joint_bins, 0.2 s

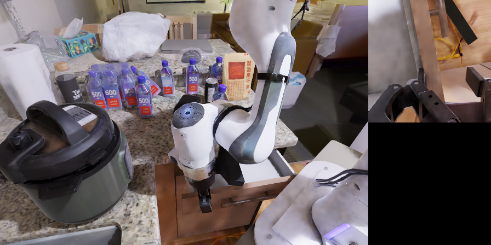R joints -13 33 34 -148 -67 153 32, 288 172 -52, -10 -17 -98, -78 63 -3, 60. Camera 68 444 522, 61 -50 -62, -63 -78 0

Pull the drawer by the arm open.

120 134 137 126 147 127 121 174
